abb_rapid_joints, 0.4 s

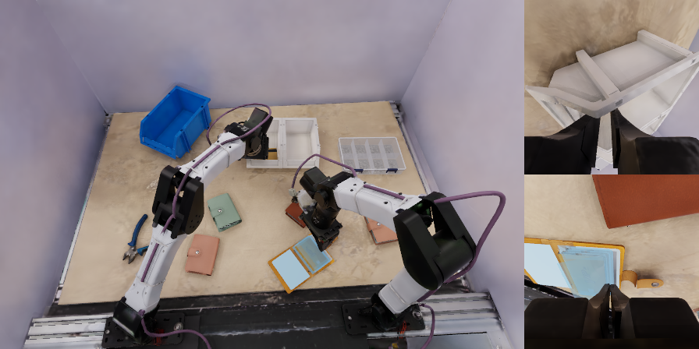R joints 28 95 55 -50 -8 -2, 192 -173 29, -9 12 -99, 50 -85 -15, 0. L joints -34 145 129 -46 -15 -114, 522 -27 52, 51 -4 -86, 85 -9 51, 12. Camera -90 3 864, 54 -2 -84, -5 -100 -1
T_ROB_R: MoveAbsJ [28.2,95.2,55.1,-50.4,-8.5,-2.1], vmax, fine, tool0;
T_ROB_R: g_MoveTo 0.0;
T_ROB_L: MoveAbsJ [-33.6,144.9,129.2,-45.9,-14.8,-113.6], vmax, fine, tool0;
T_ROB_L: g_MoveTo 12.3;

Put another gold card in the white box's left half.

T_ROB_R: MoveAbsJ [27.8,95.8,54.4,-49.5,-9.3,-2.9], vmax, fine, tool0;
T_ROB_L: MoveAbsJ [-36.1,126.5,110.5,-37.2,-19.1,-112.0], vmax, fine, tool0;
T_ROB_L: g_MoveTo 12.0;
